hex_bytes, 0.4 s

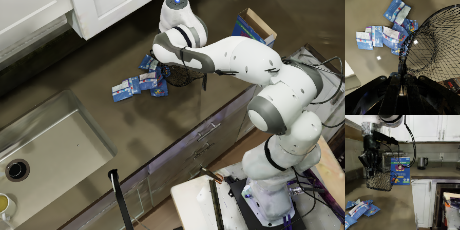R -27 1380 869, -12 99 -1, 96 11 26, 3. Camera 1575, 0 90 43, 100 0 0

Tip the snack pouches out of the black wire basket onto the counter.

7ED9F68F357A7FA7FAFE9
